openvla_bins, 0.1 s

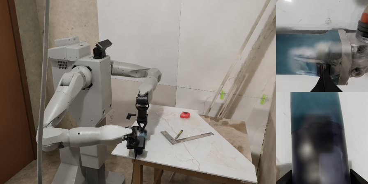R 5 341 1532, 25 52 82, 96 -5 -26, 62. L 28 247 1643, 0 94 34, 12 -34 93, 0. Base. Camera 893, 0 -94 -34

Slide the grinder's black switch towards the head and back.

128 128 128 128 128 128 61 128 130 129 128 128 128 0 128 128 128
